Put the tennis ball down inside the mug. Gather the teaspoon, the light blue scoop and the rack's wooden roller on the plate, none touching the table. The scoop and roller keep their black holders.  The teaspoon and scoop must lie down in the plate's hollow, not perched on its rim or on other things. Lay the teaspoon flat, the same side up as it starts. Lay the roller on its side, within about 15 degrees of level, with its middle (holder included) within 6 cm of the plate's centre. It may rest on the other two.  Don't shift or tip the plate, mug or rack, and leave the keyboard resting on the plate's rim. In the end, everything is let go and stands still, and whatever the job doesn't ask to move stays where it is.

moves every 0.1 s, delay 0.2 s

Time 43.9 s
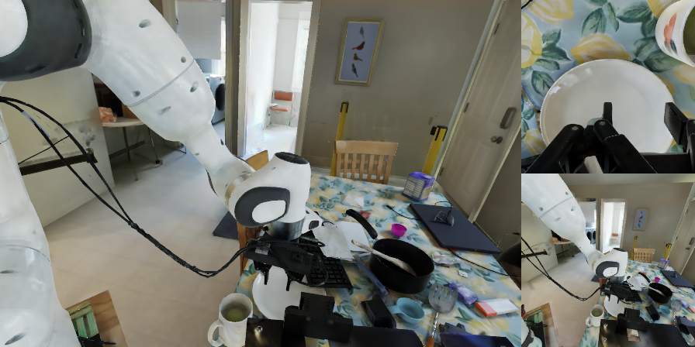C525 R522634369501600500403501525050e440496324

R550519496500485501493
R542517496499488501500
R543519495499487501492
R544519494500486501492
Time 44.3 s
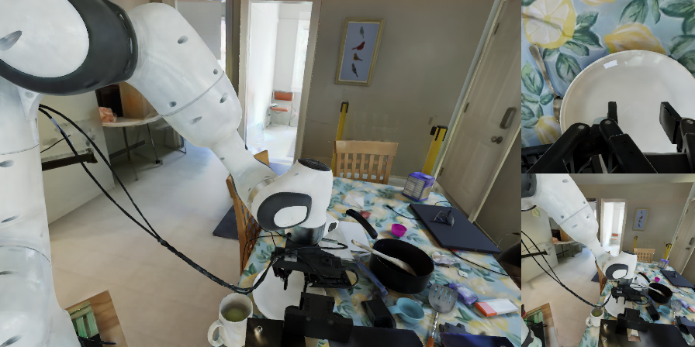C525 R532637369501600500401500513041e447499329

R546520494500485501492
R540518494500488501500
R536518495500489501492
R531517497501490501492
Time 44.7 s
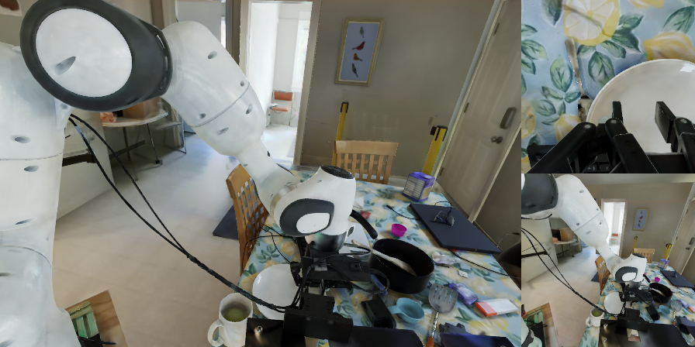C525 R544640366501600499400501500033e455504332

R527516498501491501494
R524514498501492501500
R520513498501493501500
R516512499501495501500
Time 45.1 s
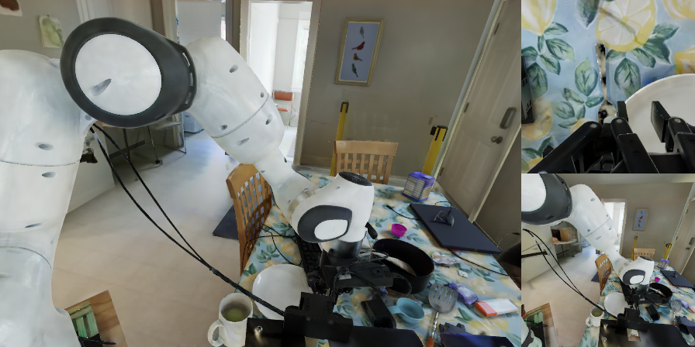C525 R553642365501600499401501490025e461508334

R514512499502496501500
R512511499502496501500
R512511498502496501500
R511511498501496501500
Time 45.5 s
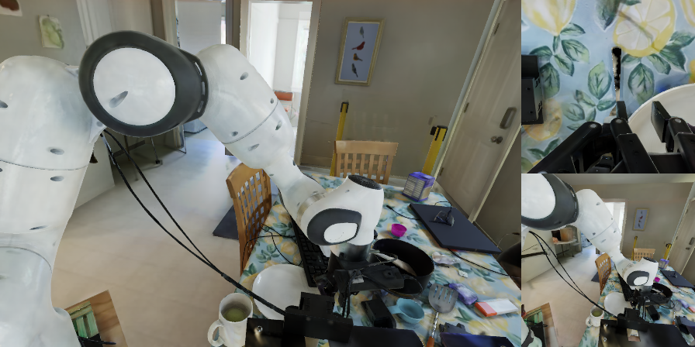C525 R557643364501600499401501484026e464511335

R509511499501497501500
R506510500
R504509501
R502509500
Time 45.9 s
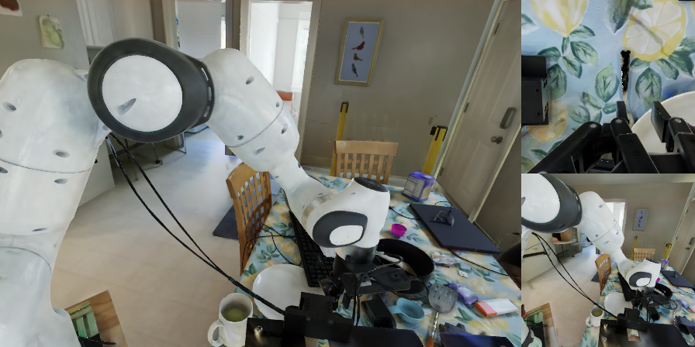C525 R560644363501600499402500481026e466512335

R502508500
R501508500
R502507499
R502505500
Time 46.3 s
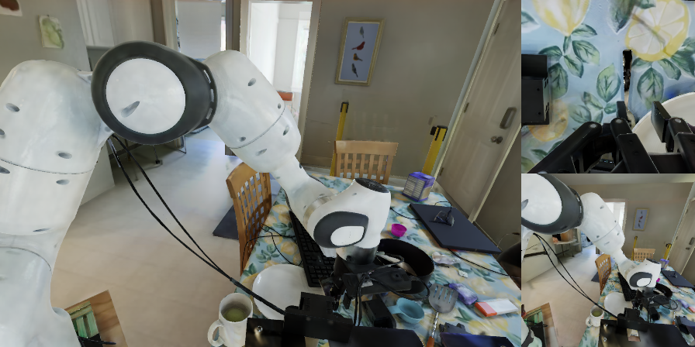C525 R560645364500600499402500481026e467513335

R502503501
hold
hold
hold
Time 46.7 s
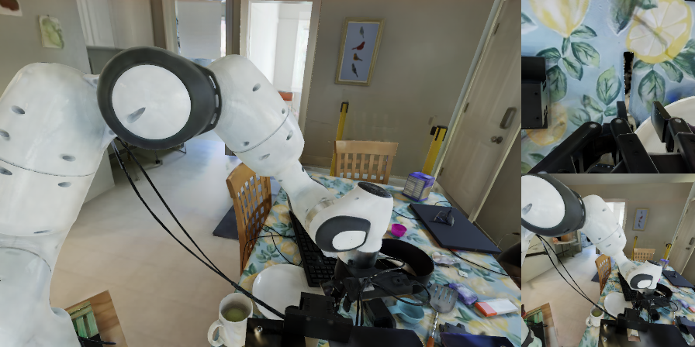C525 R561646363499600500402499480026e468513334

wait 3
R499509499
R499518499
R499528499
R500533499
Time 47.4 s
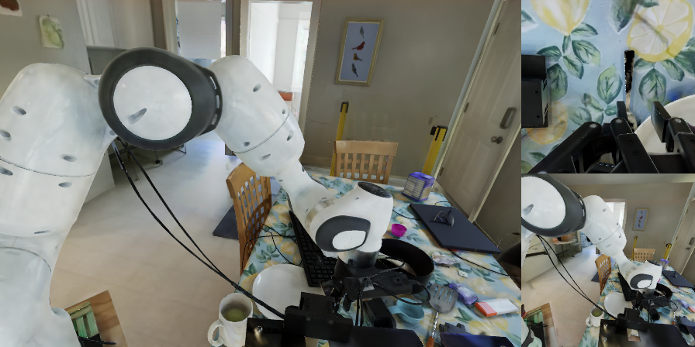C525 R561647364499600500402499480026e469514335

R500533499
R501528499
R502522500
R503516500
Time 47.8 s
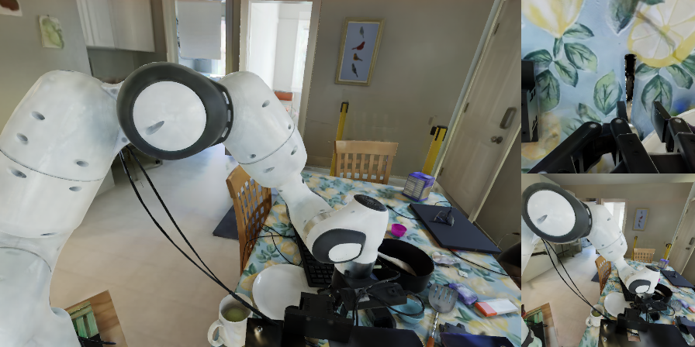C525 R560656363499600499402499481026e472518336

R503513501
R503511501
R503511501
R503509501
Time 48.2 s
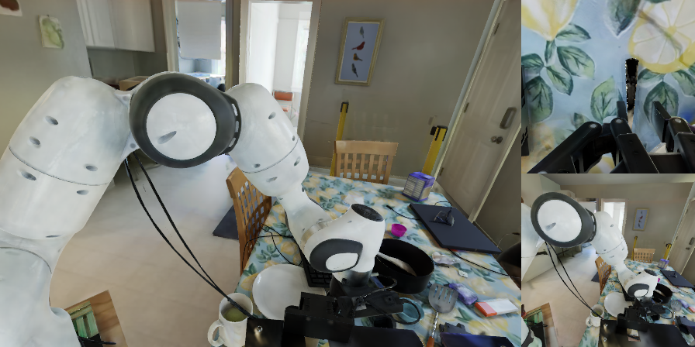C525 R560660363499600499402499481026e474520337

R503509501
R504508501
R504507501
R503505501
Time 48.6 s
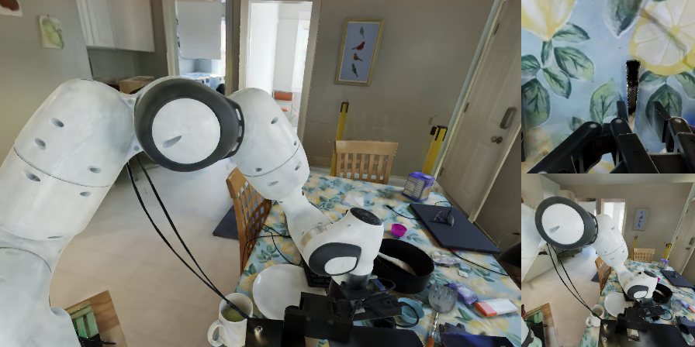C525 R560663363499600499402499481026e475521337

R503503501
R503502501
R503502501
R503502501
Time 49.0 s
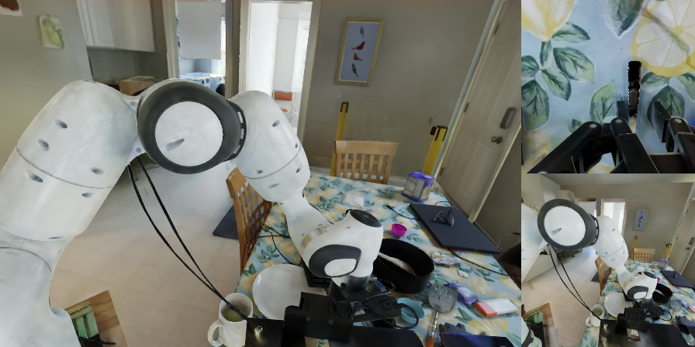C525 R560664363499600499402499481026e475522338

R502502500
hold
hold
hold
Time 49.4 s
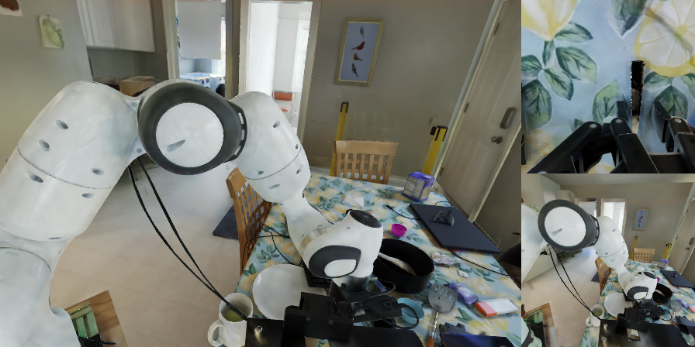C525 R560664363500600500402500480026e475522338

hold
hold
R500499500500500500474
R500500500500500500474
R500500500500500500476
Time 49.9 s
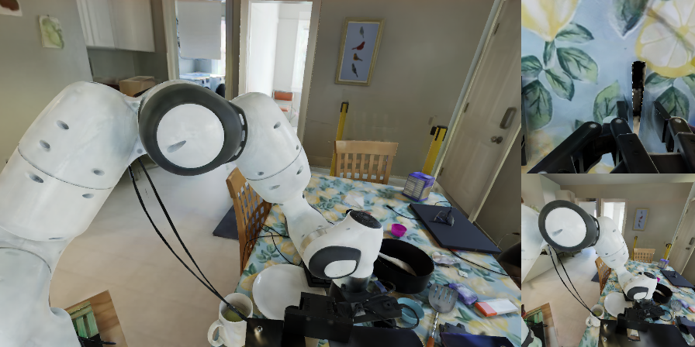C525 R560664363500600500402500480023e476522338

R499500500500500500486
R499500500500500500491
R499500500500500500491
R499500500500500500491
